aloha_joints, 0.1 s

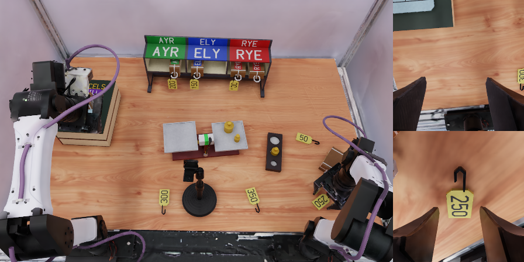R joints -28 76 35 -45 2 26, 149 -377 23, 4 -7 -100, -81 -59 1, 53. L joints 7 73 81 -69 7 12, 268 329 247, 51 -5 -86, -12 -99 -1, 74. Camera -164 16 965, 50 1 -86, 2 -100 0
[0.123, 1.266, 1.413, -1.197, 0.118, 0.217, 0.81, -0.484, 1.326, 0.602, -0.786, 0.028, 0.460, 0.58]

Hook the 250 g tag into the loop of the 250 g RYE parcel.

[0.123, 1.266, 1.413, -1.197, 0.118, 0.217, 0.81, -0.489, 1.351, 0.568, -0.713, 0.028, 0.457, 0.58]
